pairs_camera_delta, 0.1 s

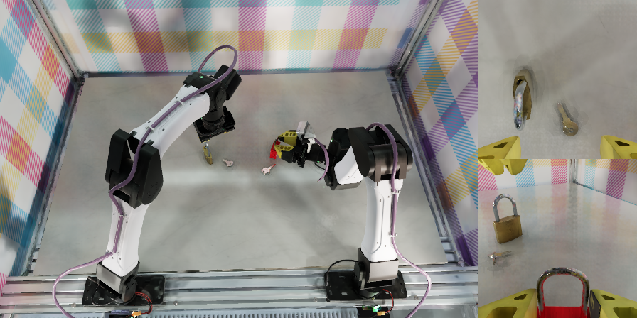R 123 -48 1054, -93 -27 23, 35 -80 48, 29. L -67 -73 1001, -1 32 95, 92 -38 13, 44. Camera 948, 0 -51 -86

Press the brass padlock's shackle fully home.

R: position x=+1 y=+2 z=+2 rotation rx=-0.8 ry=+0.2 rz=+0.1 grip=-29 | L: position x=-18 y=+16 z=-2 rotation rx=-5.8 ry=-4.0 rz=-0.9 grip=+1
